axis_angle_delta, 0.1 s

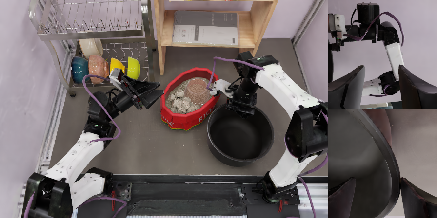R 292 -220 116, -3 14 -99, 98 -19 -6, 58. L 269 97 304, 62 -78 11, -2 12 99, 40. Camera -160 36 950, 48 5 -88, 3 -100 -4

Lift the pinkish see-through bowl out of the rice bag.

right position: 0.9 0.4 4.4; rotation: 0.23 -0.84 0.48 1.8; gripper: 8.5
left rotation: 0.28 -0.92 -0.28 0.1
